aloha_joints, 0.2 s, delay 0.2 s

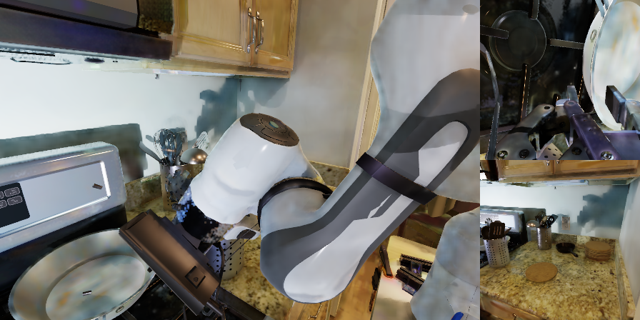R joints -68 -23 116 -144 12 182 118, 443 383 118, 53 14 -83, 81 21 55, 36. Camera 120 567 452, 59 -74 -31, -78 -63 2
[-1.186, -0.404, 2.026, -2.511, 0.210, 3.176, 2.066, 0.40]

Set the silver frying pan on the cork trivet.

[-1.192, -0.417, 2.034, -2.499, 0.192, 3.195, 2.066, 0.41]
